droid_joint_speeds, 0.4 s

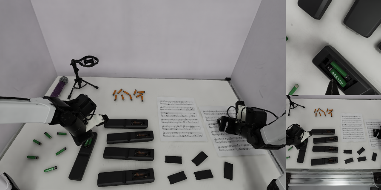R joints -2 98 24 39 -5 8, 378 -401 32, 81 5 -58, 5 99 16, 94. L joints -37 87 49 -34 -10 18, 265 236 59, 33 -3 -94, -77 -59 -25, 0. Camera -176 7 670, 76 0 -65, 1 -100 2

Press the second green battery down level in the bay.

[0.00, 0.00, 0.00, 0.00, 0.00, 0.00, 0.00, 0.01, 0.03, 0.01, -0.02, 0.02, 1.09, 1.00]
